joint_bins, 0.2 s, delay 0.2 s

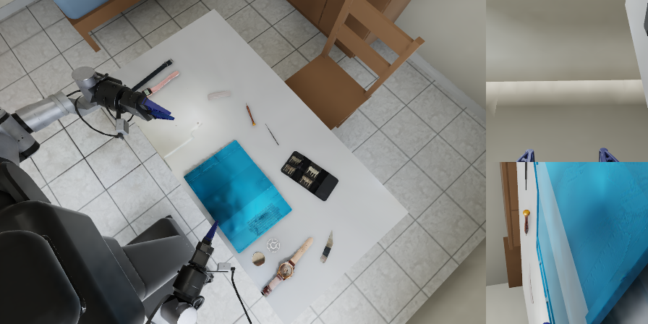R joints 34 -17 27 -115 -131 10 -134, 274 -64 32, 88 40 -26, -24 -10 -97, 24. L joints 4 59 1 -82 159 69 -72, 372 281 210, 47 -88 0, -1 0 -100, 36. Camera 355 -120 892, 15 20 -97, 78 -62 -1

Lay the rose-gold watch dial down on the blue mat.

139 131 122 128 124 144 122 74 128 128 128 128 128 128 128 92
